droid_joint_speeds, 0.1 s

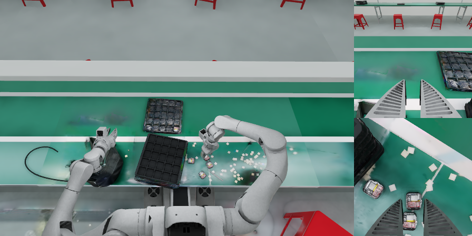R joints 11 -44 -116 -97 135 -59 -40, 445 -171 40, 0 1 -100, 52 -85 0, 46. L joints 120 60 -37 -127 -84 46 24, 545 414 195, 82 -1 -58, -1 -100 0, 30. Camera -94 34 1341, 54 -1 -84, -1 -100 1

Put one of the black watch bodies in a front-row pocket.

[-0.07, 0.03, 0.01, 0.04, -0.06, 0.01, 0.04, 0.60, 0.00, 0.00, 0.00, 0.00, 0.00, 0.00, 0.00, 0.74]
